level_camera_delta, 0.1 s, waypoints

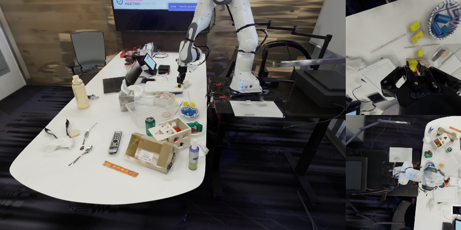R 58 688 1479, -10 99 -4, -40 -8 -91, 31. Camera 838, 0 55 84, 100 0 0

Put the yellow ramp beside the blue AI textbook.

R540580530502511500469
